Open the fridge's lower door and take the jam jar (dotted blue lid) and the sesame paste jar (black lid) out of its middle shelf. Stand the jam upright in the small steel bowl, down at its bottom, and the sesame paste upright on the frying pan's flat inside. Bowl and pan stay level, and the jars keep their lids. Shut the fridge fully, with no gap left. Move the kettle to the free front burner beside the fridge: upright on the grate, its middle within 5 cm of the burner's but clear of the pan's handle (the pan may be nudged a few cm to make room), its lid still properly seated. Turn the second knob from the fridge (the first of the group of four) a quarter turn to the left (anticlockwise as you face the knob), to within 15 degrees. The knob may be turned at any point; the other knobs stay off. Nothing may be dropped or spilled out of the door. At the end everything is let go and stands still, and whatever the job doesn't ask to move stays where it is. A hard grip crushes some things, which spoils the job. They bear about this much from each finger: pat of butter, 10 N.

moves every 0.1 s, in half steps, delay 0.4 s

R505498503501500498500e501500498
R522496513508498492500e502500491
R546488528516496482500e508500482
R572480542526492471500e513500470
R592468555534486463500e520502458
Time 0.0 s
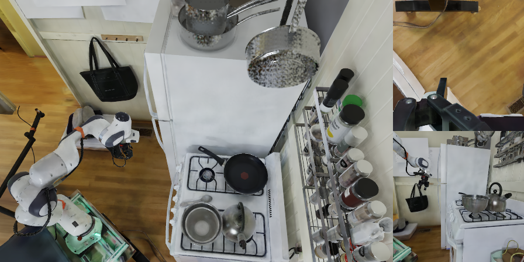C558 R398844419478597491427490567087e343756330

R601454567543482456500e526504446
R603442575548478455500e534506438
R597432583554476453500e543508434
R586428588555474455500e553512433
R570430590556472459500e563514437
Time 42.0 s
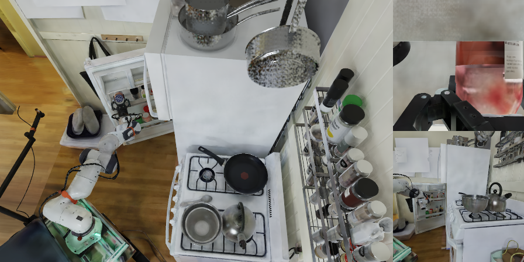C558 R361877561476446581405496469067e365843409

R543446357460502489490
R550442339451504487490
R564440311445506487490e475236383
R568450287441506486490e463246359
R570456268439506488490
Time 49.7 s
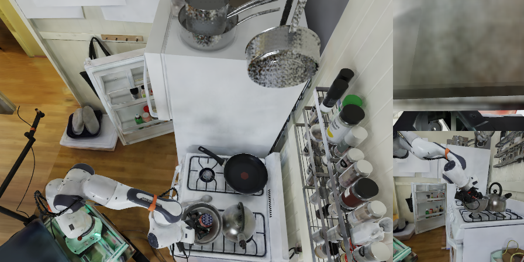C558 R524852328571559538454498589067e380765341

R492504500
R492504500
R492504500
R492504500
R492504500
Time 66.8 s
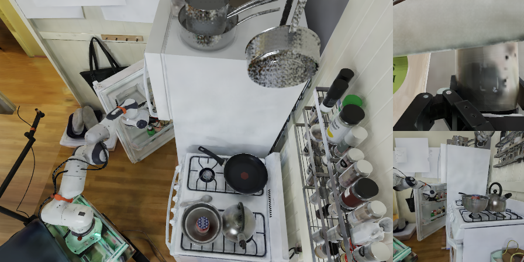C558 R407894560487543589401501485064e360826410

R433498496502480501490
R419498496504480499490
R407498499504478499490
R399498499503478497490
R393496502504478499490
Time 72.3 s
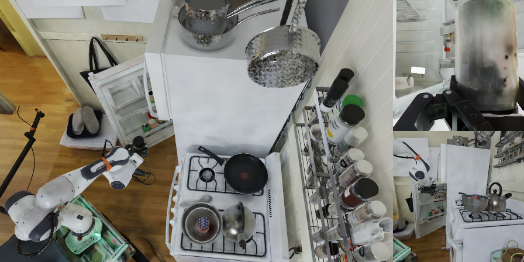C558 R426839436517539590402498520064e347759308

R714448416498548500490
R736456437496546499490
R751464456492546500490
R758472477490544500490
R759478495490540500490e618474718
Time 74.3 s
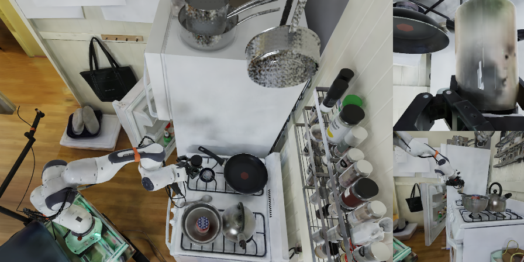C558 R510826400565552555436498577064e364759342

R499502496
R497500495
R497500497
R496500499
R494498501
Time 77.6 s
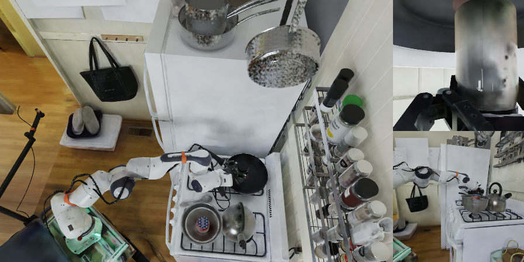C558 R577848401579540547450499586064e414813366

R512522491499506496490
R512520491500506498490
R510520489500506498490
R510520489500506498490
R508520492
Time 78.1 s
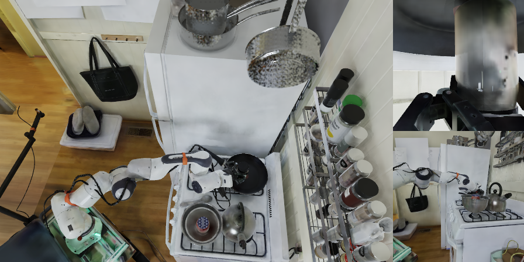C558 R578851401579539547450499586064e414815366

R507514494
R504506499
R502504500
R500504500
R498504500
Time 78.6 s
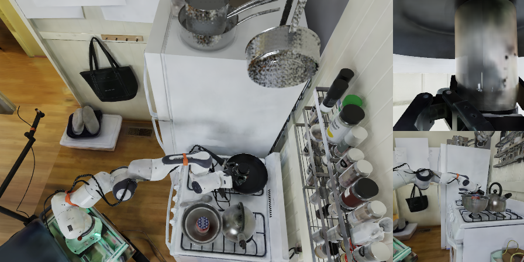C558 R579852400581538545452499587064e415817366

R498504499
R498504499
R498504499
R498504499
R498504499
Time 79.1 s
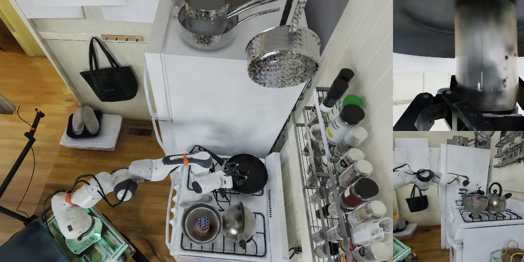C558 R580852400581538545452500588064e416818365

R498504499
R498504499
R498504499499500502519
R498504499499500502519
R498504499499500502519
R498504499499500502512
R498504499
R498504499
R498504499
R498504499
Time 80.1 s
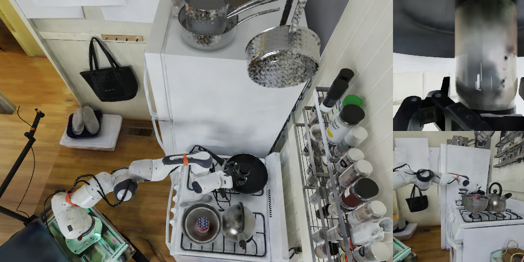C558 R580852400581538545452500588082e416818365

R498504500
R498504500
R499504502
R497504503
R487494497
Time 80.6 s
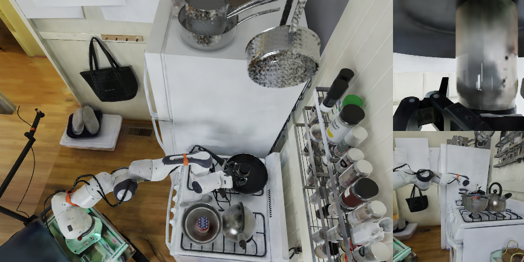C558 R580852400581538544452500588083e416818365

R478484493499500502500
R458460482495498505500
R440436474492496508500
R424396468484488508500
R411368465477482506500
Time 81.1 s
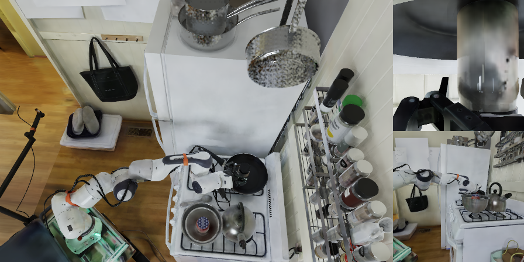C558 R579853399581539544452500588083e415817366

R404350454466478504500
R397348443459476502500
R397368419445474495500
R399388400436472491500
R403412384426470485500
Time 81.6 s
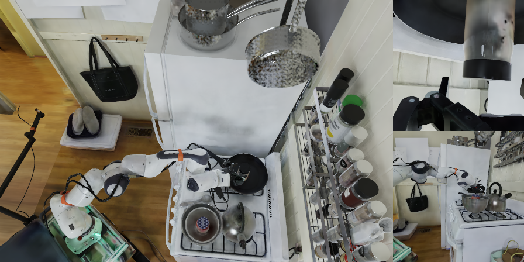C558 R572837393579545542449509586083e407801367

R409428376419470481500
R413434373417468480500
R417434374416468476500
R430442367414470476491
R440452360414470476491
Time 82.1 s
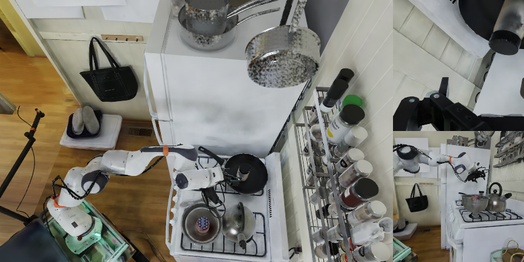C558 R558812374577556531441543568083e393781363

R465484367424476484475e465462449
R487508373435480489482e492480459
R502514409452486491479
R513508437465488492489
R514494474479492491494
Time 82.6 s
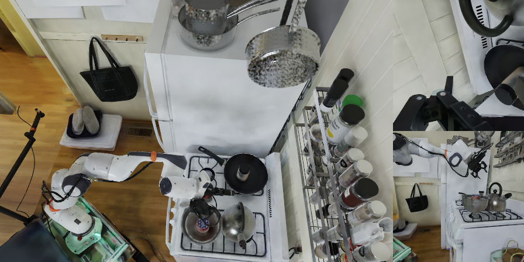C558 R546802345580559510440576526072e381769358

R515482494487492491500
R514476505492494492500
R514474507494494491500
R514472507494496491500
R514472507494496493500
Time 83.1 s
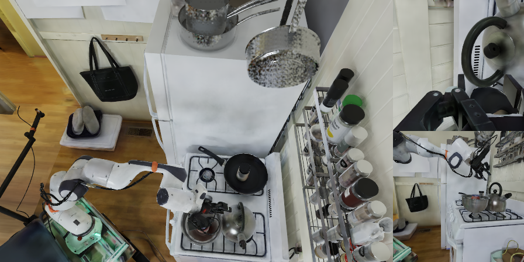C558 R544808328580560501440580504049e380768353

R512476507497496495500
R509480504
R506486500
R502494500
hold
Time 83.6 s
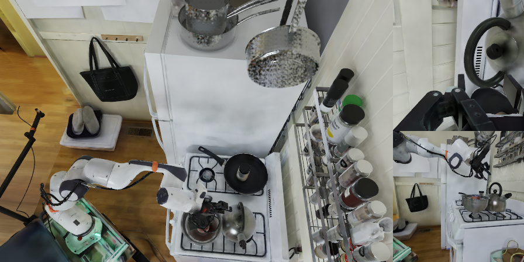C558 R545807329581559500441581501049e381768353

hold
hold
hold
hold
hold
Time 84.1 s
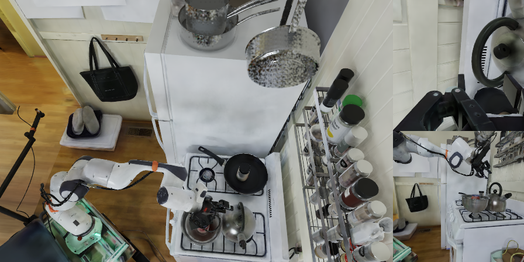C558 R546805329582557500443582499049e382768353

R511510501
R521518501
R548536500
R573552496
R585560495
R589564494
R584558498
R579550501
R566540502
R559534504
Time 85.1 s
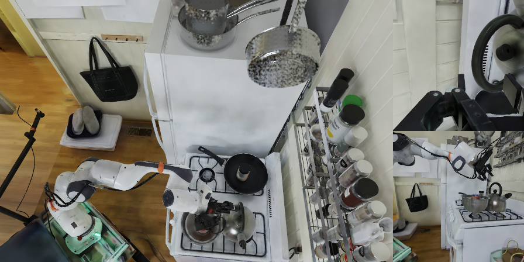C558 R553810329582557502443582501049e388772353

R544524503
R532516504
R522510505500500500464
R516508504502500500464
R512508505502500501468
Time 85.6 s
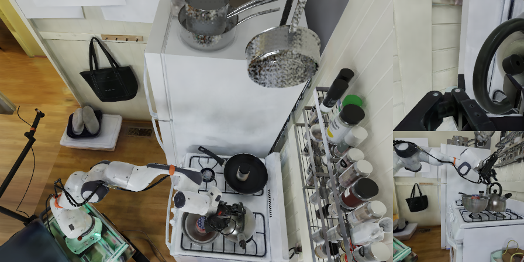C558 R563818328582557500443582500049e398781355

R509510502502500501478
R508508500500500502489
R504506499500500500494
R502506500500500502494
R498506500500500502495
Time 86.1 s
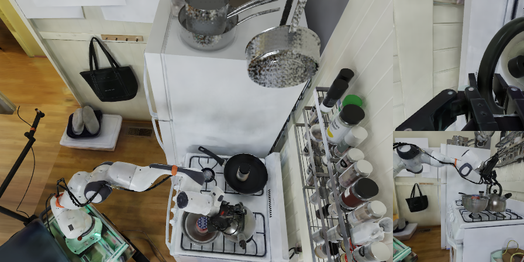C558 R565819329582557501443582499022e401783355

R498506499
R496506499
R496506499
R496506499
R496506499500500502481
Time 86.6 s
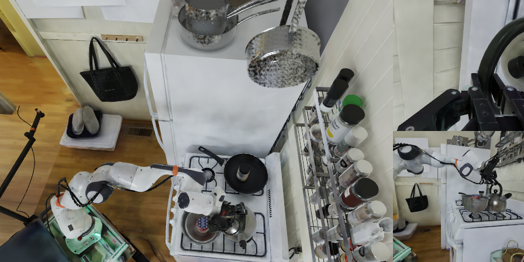C558 R567819329582557501443582499019e402784355

R496506501
R496506501
R496506501
R496506501
R498506500
R498506500
R498506500
R498506500
R498506500
R498506500
R498506500
R498506500
R498506500
R498506500
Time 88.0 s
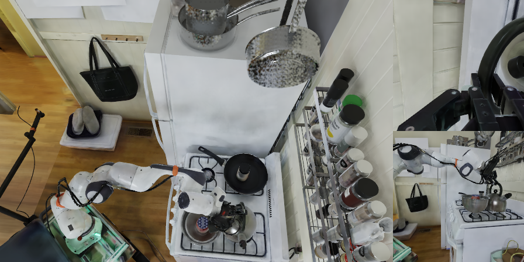C558 R567819329582557501443582499019e402785355

R498506500
R498506499
R498506499
R498506499
R498506500
R498506500
R498506499
R502500500
R504492501
R511478503
R520464505
R529440516
R537416526
R537388542499498494490
R537364550496496491490
R530338561494492485490
R519322567494490483490
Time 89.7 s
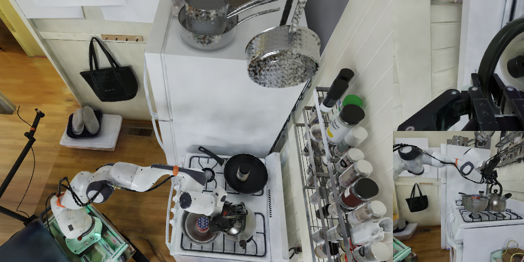C558 R567818329580560502440580500019e403786355

R501320578494486483490
R486326584494482483490
R463342592496480483490
R442354599496476483490
R421372604498474484490
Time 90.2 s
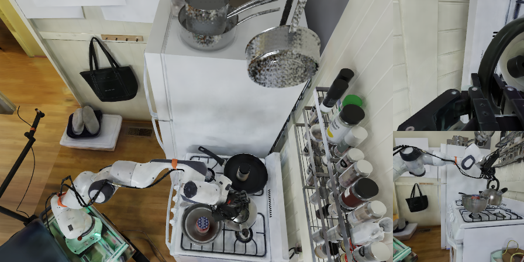C558 R569808341577563507437577499019e404787355

R404390602499472486490
R390412596499472486490e381398486
R384426589499472486490e375398471
R382440581498472484490
R383450583500472484490
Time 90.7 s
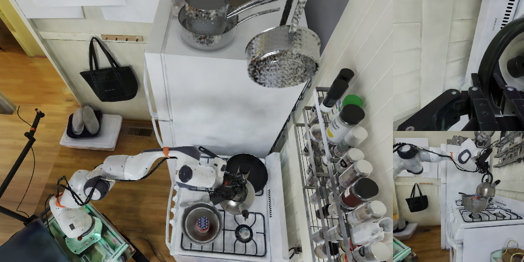C558 R563794361577562516439578490019e398782357

R381456583501472481490
R382460581503472481490
R384462579503472481490
R387460574503474481490
R400454562503476481490
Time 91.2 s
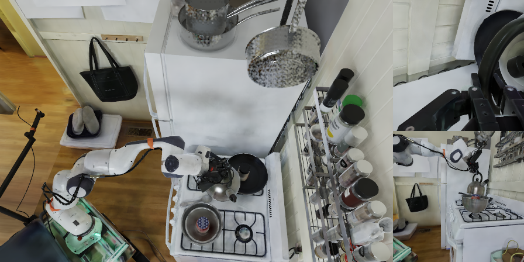C558 R545793378573564525439577481019e382770357

R412448553506480482490
R435438537510484481490
R455430526509488479490
R476420512509492479490
R489414507509496477490
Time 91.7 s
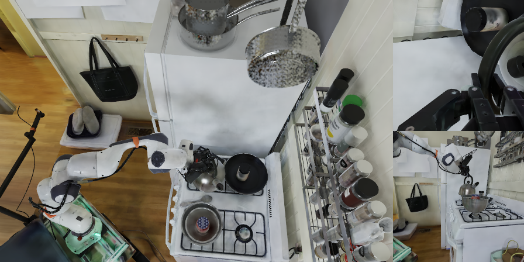C558 R527800394568565534442576472019e369762349

R499410504509498477490
R501410506509498477490
R504410507509498477490
R504410509507498478490
R504418507507498480490
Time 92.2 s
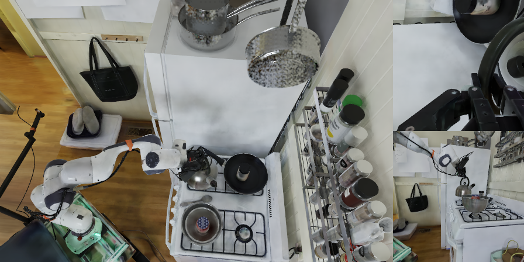C558 R519803397566565538442576469019e365759342

R503438503507498486490
R502462500504500493490
R503486497
R506500499
R507506502
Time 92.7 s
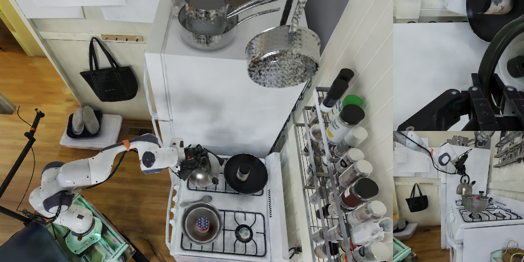C558 R519795398570559540448580471019e364758339

R507508502
R507508502
R506506500
R506504499
R506500499
R505498497
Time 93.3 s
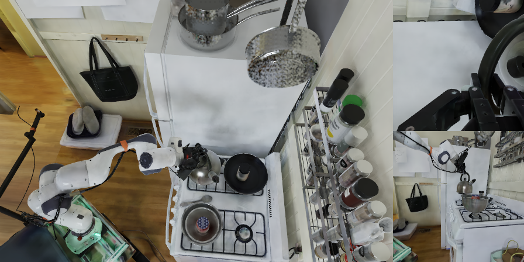C558 R519791398571557542450582472019e363758337

R505496497
R505496495
R503498495
R503500495
hold
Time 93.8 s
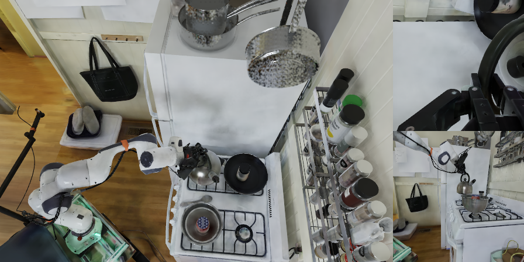C558 R519793398571558541450582471019e363758338

hold
hold
hold
hold
hold
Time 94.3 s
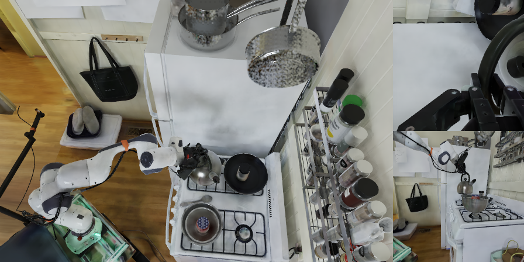C558 R520792397571557540450582472019e363758338

hold
R499512502
R499526502
R499554502
R500580500
R498600499495496497490
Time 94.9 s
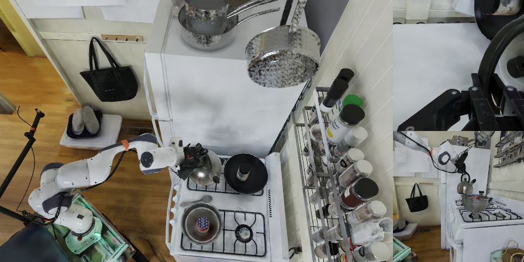C558 R520792398571557540450582472019e363758338

R498610499495496497490
R496598499495496497490
R498584499495498495490
R497562497495498495490
R495546495497498495490
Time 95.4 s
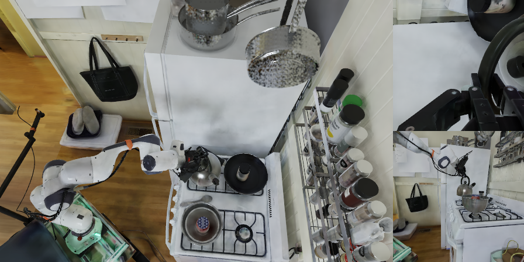C558 R520802398571558541449582474019e364759342

R495532495
R492524494
R492512494
R492506494
R492506494
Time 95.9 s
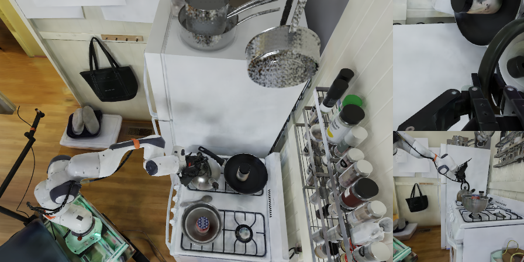C558 R521817399571558540449582473019e366761349

R490506494
R490506494
R490506494
R490506494
R490506494
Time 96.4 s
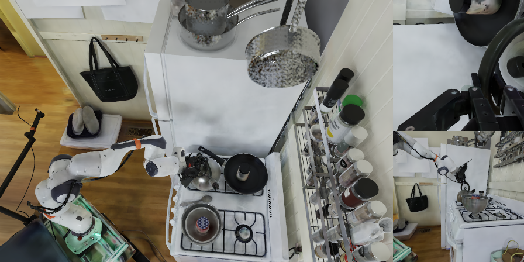C558 R521818399572557540450582474019e367761350

R491504496
R491504496
R491504496
R493504498
R496504501
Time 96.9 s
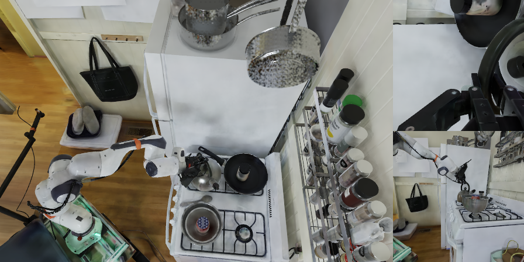C558 R521819399572557540451582472019e367761350

R497504503
R499506502
R499506502
R499506502
R499506502
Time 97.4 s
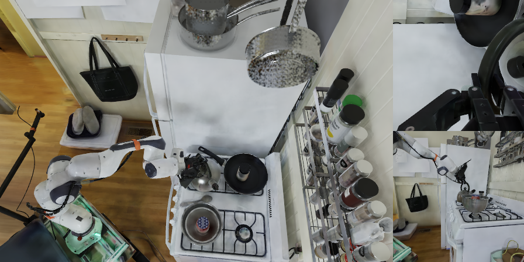C558 R520819398572556541451583472019e366761348

R499506502
R499504502
R499504502
R499504502
R499504502499500502531
R499504502499500502531
R499504502500500502530
R500502500500500502521
R502498500500500500511
hold
R502496500
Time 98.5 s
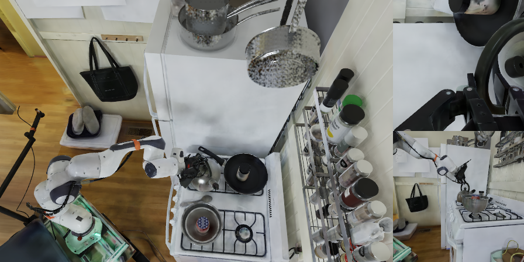C558 R520819398572557541451582472033e366761348

R502496500
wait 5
R493490496499500502500
R482482492
R465472484498498507500
R449466478498498509500
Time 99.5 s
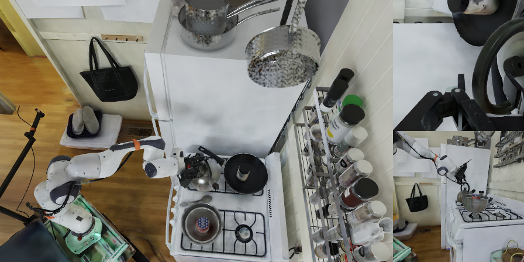C558 R520819398571557541450582472049e366761348

R433460469495494512500
R419454467491490515500
R389454460475482517500
R365454453461476518500
R352504467454480507500
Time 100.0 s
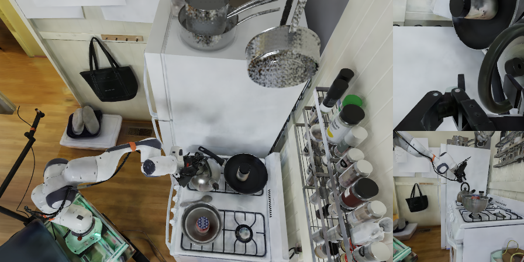C558 R518814395571560537449580468049e364759342

R350554484454484497500
R355612505456490488500
R362650518455492486500
R370660522459494485500
R375658521461494483500e451498520
